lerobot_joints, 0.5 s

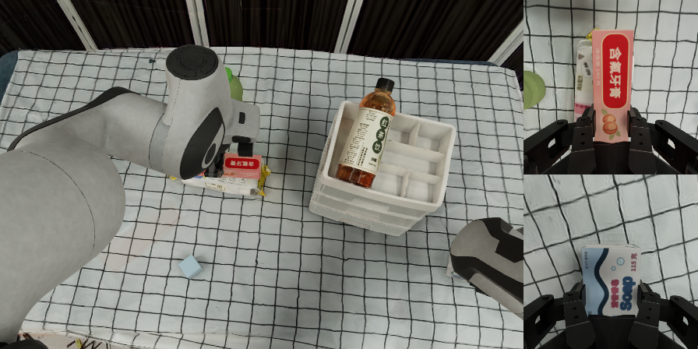R joints 3 14 -24 -144 15 156 27, 425 -431 60, 0 1 -100, -96 27 0, 51. L joints -6 22 -6 -116 3 138 28, 585 122 123, -1 0 -100, -100 -3 1, 31. Camera 271 -2 871, 36 4 -93, 10 -100 0
{"right_j1.pos": 3.1, "right_j2.pos": 13.9, "right_j3.pos": -23.9, "right_j4.pos": -144.5, "right_j5.pos": 15.0, "right_j6.pos": 156.4, "right_j7.pos": 26.8, "right_grip.pos": 60, "left_j1.pos": -6.5, "left_j2.pos": 22.1, "left_j3.pos": -6.0, "left_j4.pos": -116.1, "left_j5.pos": 3.3, "left_j6.pos": 137.7, "left_j7.pos": 28.4, "left_grip.pos": 36}

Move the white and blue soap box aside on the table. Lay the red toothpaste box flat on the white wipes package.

{"right_j1.pos": 1.0, "right_j2.pos": 18.7, "right_j3.pos": -20.8, "right_j4.pos": -143.6, "right_j5.pos": 19.5, "right_j6.pos": 159.9, "right_j7.pos": 23.6, "right_grip.pos": 100, "left_j1.pos": -6.5, "left_j2.pos": 25.0, "left_j3.pos": -5.8, "left_j4.pos": -116.4, "left_j5.pos": 3.9, "left_j6.pos": 141.3, "left_j7.pos": 27.5, "left_grip.pos": 66}
